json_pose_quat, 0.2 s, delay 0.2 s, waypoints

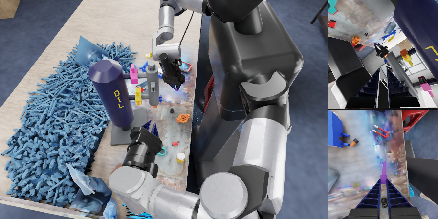R 174 -185 66, -24 -12 -96, -91 36 18, 15. L 308 136 257, -16 -88 -44, 77 -39 51, 19. Camera 278 469 887, -3 -53 -85, -100 5 0
{"right": {"position": [0.174, -0.185, 0.066], "rotation": [0.136, 0.563, -0.815, -0.018], "gripper": 0.015}, "left": {"position": [0.308, 0.136, 0.257], "rotation": [0.444, 0.784, 0.326, -0.286], "gripper": 0.019}}

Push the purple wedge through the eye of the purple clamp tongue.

{"right": {"position": [0.201, -0.176, 0.091], "rotation": [0.082, 0.609, -0.787, -0.046], "gripper": 0.000}}
